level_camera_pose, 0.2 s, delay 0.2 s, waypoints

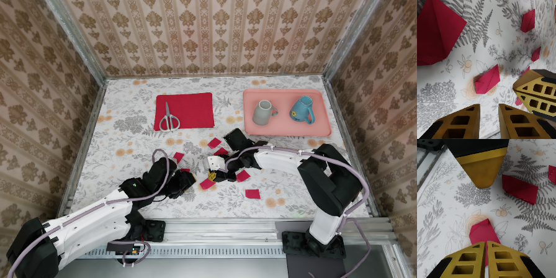R -9 798 294, -73 65 -20, -25 2 97, 0. L -82 787 270, 60 72 34, 64 -69 35, 14. Camera 851, -2 87 50, 100 2 0
R498700323427565480475502597000 L479697317560572534564431535014

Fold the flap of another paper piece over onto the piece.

R498704324427567486482502598000 L479704315559576529568435534015
